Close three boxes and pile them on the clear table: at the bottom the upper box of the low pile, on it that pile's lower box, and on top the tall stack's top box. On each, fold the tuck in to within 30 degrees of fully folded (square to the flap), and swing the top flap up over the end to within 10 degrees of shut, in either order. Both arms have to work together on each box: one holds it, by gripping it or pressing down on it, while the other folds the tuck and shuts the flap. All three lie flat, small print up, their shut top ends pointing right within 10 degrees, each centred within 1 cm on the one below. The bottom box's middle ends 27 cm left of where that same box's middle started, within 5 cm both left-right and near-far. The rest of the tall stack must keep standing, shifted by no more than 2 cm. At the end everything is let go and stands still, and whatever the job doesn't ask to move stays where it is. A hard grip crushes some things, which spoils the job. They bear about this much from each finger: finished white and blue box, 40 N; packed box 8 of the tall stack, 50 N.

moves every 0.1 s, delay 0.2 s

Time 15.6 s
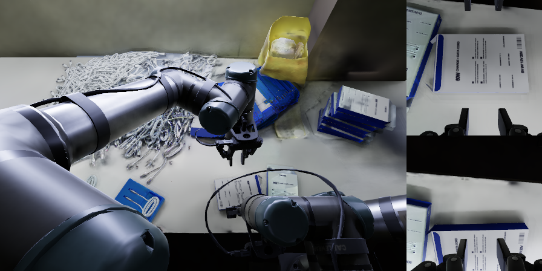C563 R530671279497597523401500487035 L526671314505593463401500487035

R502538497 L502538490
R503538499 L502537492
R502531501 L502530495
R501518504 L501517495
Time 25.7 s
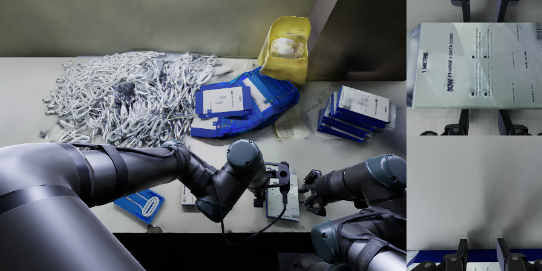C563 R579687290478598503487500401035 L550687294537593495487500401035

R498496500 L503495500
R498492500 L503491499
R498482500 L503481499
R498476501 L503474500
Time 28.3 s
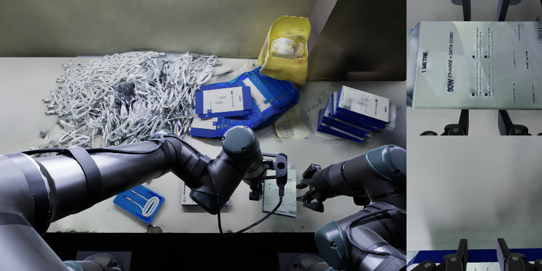C563 R572678292479598504480500402035 L543678298535593492480499402035

R457497503501517501500 L468495517500518499500
R457497500501520501500 L470495516500520499500
R457497499501521501500 L471495515500521499500
R459497496500522501500 L475496513500522499500
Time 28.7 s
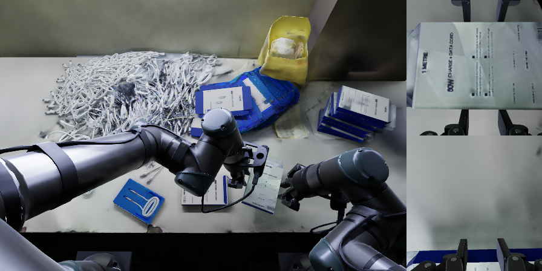C563 R557677293480598509459500409035 L530677305533593485460499409035

R460498495500523500500 L477497510500523499500
R463498493501523500500 L482497508500524499500
R463498492501524500500 L483498506499524499500
R465496492501523501500 L486499504499524500500
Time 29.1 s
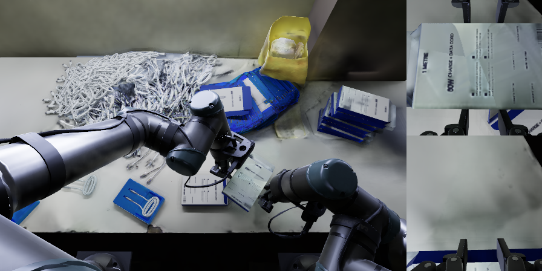C563 R543677290484598514435500424035 L521676309528593476435500424035

R465497492501524501500 L487500502499524500500
R466497492501523501500 L488500501500524500500
R465497493501524501500 L488500500499523499500
R465497494501523501500 L488500499499523500500
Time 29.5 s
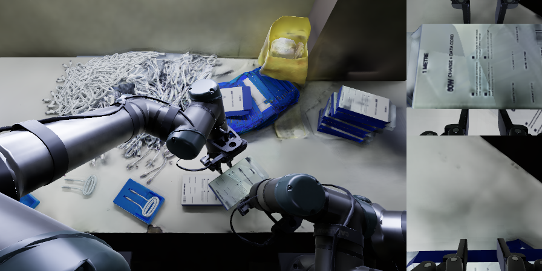C563 R531676286489598519415500447035 L515676311519593469415500447035

R465498495501524500500 L488500499499523500500
R465498495501523500500 L489500497499524500500
R465498496500523500500 L489500497499524500500
R470499497500520500500 L491500496499521500500
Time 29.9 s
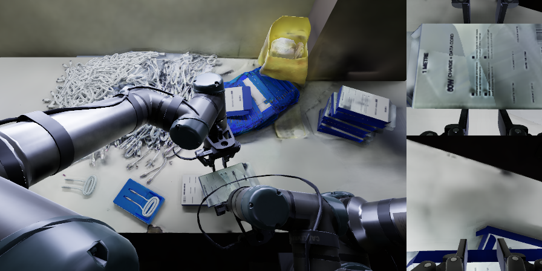C563 R518676283495598521403500474035 L511675312510593464404500474035

R474499499501518500500 L492500496500517500500
R483500500501512500500 L495500495499512500500
R488499501501508500500 L496500496499508500500
R496499502500503500500 L498500496499504500500
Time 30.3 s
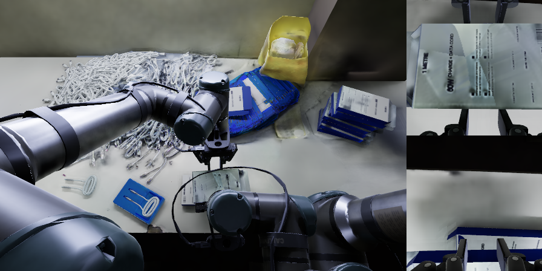C563 R509676282500598522400500497035 L507675311501593463400500497035

R498499502 L499501496
R500500502 L500501496
R500500502 L500500496
R500500502 L500500496
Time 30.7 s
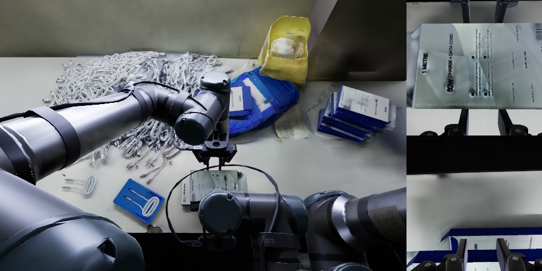C563 R507676282500598522400500499035 L507675311500593463400500500035

R500499502 L500500497
R500499502 L500500497
R500499502 L500500497
R500500502 L500500497
R500500502 L500500497
R500499502 L500500496
R501499502 L500500496
R501499502 L500500496
R500500502 L500500497
R501500502 L500500497
R501500502 L500500497
R501500502 L500500496
R501500502 L500500496
R501500502 L500500496
R495504502 L495504497
R490508502 L489508496
R482513502 L481514496
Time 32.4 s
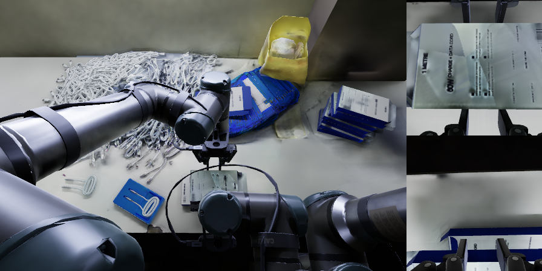C563 R507676282500598522400500499035 L507676311500593463400500500035

R478515502 L478516496
R484513499 L484514499
R493509496 L493509502
R500497495 L499498505
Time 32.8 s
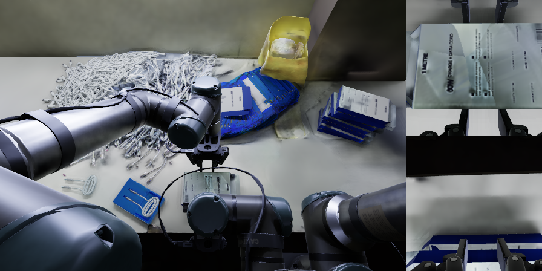C563 R500681282500598522400500499035 L500680311500593463400500500035

R501490494 L500489508
R502481497500498500500 L499481505500498500500
R501479499500497500500 L499478503501496500500
R505485503499488500500 L495484499501488500500
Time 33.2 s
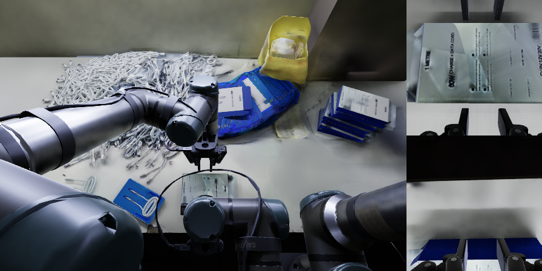C563 R500678280500598522400500499035 L500678312500593462400500500035

R509493505499481500500 L492492496502481500500
R517500507497469500500 L486499492503469501500
R521500509497463499500 L483498490504462501500
R525500511497456499500 L481498488503455501500
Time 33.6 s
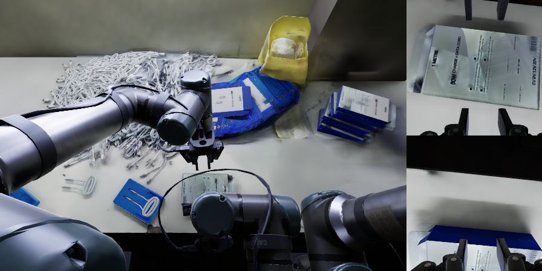C563 R503674281495598520403500477035 L497675311507593465402500478035

R525499512499455499500 L482498487503455501500
R528500514501454501500 L489498485501454500500
R530499516504455504500 L494498483500455499500
R532500518505456508500 L501499481498456497500
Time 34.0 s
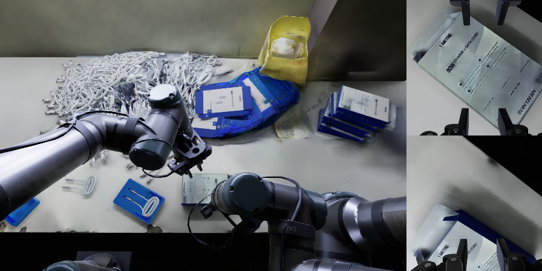C563 R512674286487598513430500428035 L491674306523595477430500429035

R533500519506457511500 L503499480498457497500
R532502517506464517500 L507499483499463497500
R531504514506470523500 L508499486500469497500
R526506510504480527500 L510500491500480498500
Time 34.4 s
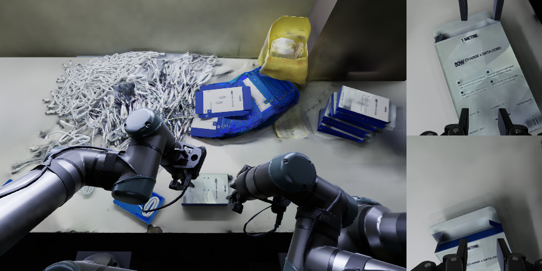C563 R523674293467594508478500403035 L491674299535593491477500403035

R523507508503486528500 L511500494500486499500
R516508505501493524500 L510500497500493500500
R513509504501495520500 L507502498500495500500
R504517501500498510500 L503505499
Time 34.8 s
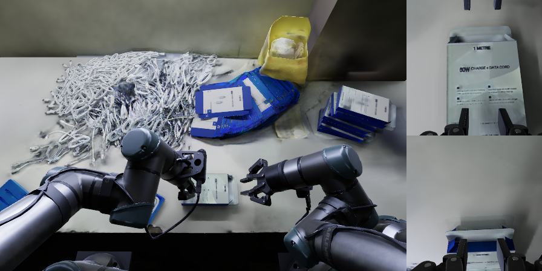C563 R531676296436577501498500400035 L495674297537593499498500400035

R499524501500499505500 L502508499
R494524499 L501509499
R496520499 L500509499
R496511500 L500506500
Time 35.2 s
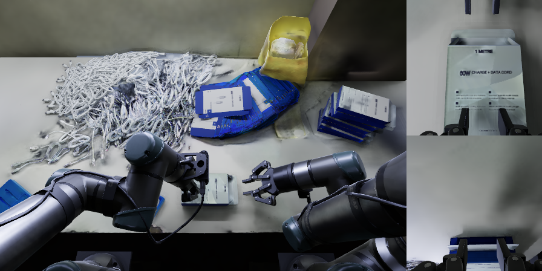C563 R532683297429571500500500400035 L496676297537593500500500400035

R498507500 L500504500
hold
hold
hold
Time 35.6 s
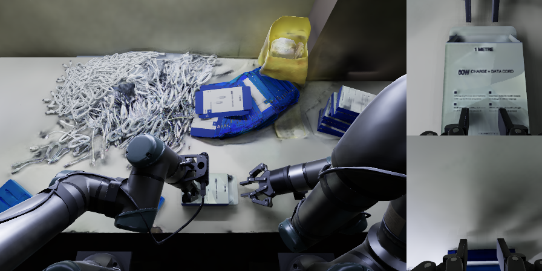C563 R531686297429571500500500400035 L496678297537593500500500400035

hold
R496500499 L500501500
R492500498 L500502500
R487500498
R486499499
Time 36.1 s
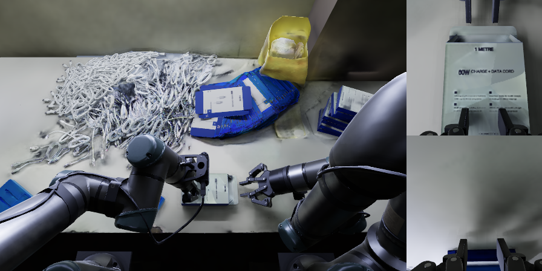C563 R529686297429570500500500400035 L496678297537593500500500400035

R485494500
R485489500
R487485500
R489484500
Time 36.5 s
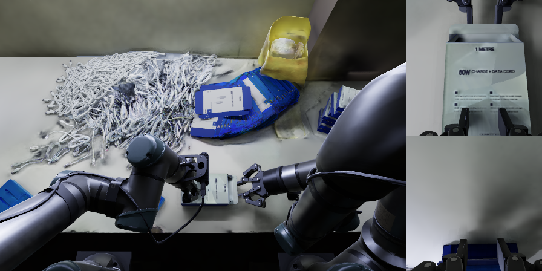C563 R524684296429571500500500400035 L496678297537593500500500400035

R491485501
R490485501
R489488500
R488489500
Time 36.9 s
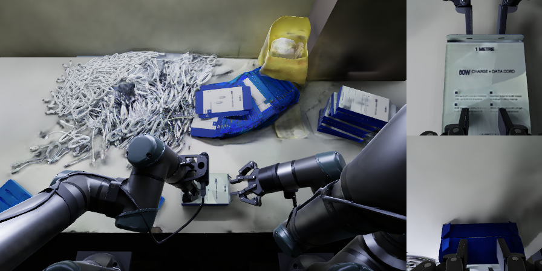C563 R520679296429571500500500400035 L496678297537593500500500400035

R488495500
R489498501
R490501500
R490501500
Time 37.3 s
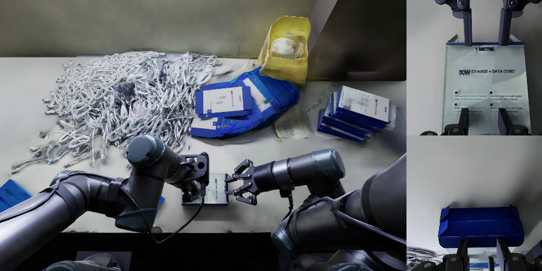C563 R516676296429571500500500400035 L496678297537593500500500400035

R494496500 L499498499
R497491501 L499494499
R505485501500500496500 L494487499
R509484500500500493500 L488482501
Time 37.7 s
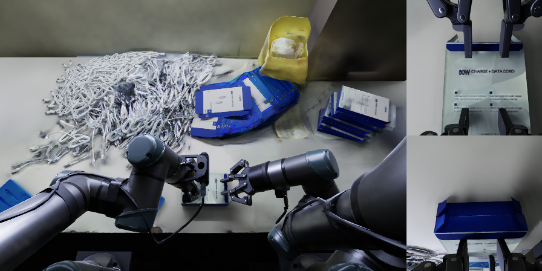C563 R514675296429571500500500400035 L496678296537593500500500400035

R514482500500500486500 L476479501
R516485500500499481500 L468479501
R513487501501499483500 L471483501
R509491500501500488500 L480488500
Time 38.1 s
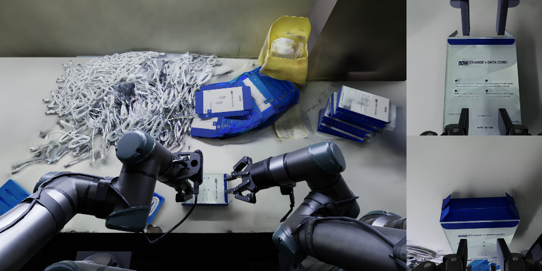C563 R518670296441581499500499400035 L489671296537593500500500400035

R504496500500500495500 L492495500
R501497500 L497497500
hold
hold
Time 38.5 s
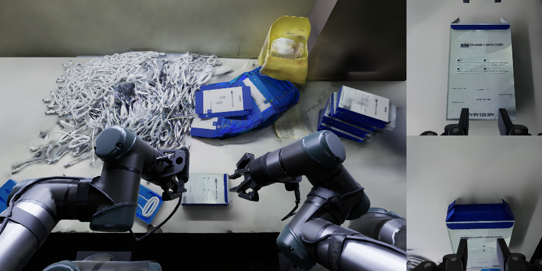C563 R521668296450587500501500400035 L484669296537593500500500400035

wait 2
R505498502 L504497503
R509496504500501499500 L508495506
R522489509500502498500 L520489513500501499500
R531484513500503498500 L529485518500502499500
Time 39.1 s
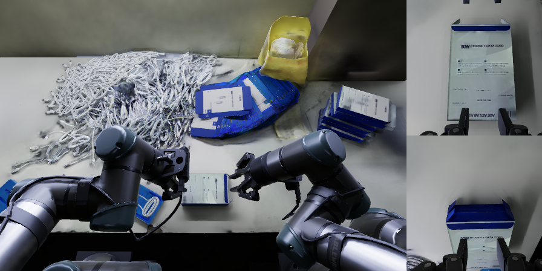C563 R522667297450587499500500400035 L485668297537593500500500400035

R547477519500504497500 L544477526500504498500
R555474522500505497500 L551473530500505498500
R563469526500506496500 L558469535500506498500
R565468527500506496500 L559469536499506498500
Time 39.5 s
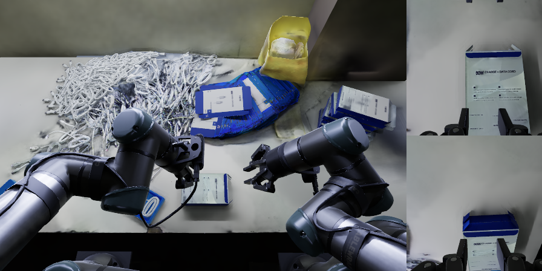C563 R537660303454589501496499400035 L499660305539592498496500400035

R566467527500506496500 L561469536499506498500
R566468526500505496500 L561469536499506498500
R566470526500506496500 L562470536500506498500
R567472527499506496500 L562471537500506498500
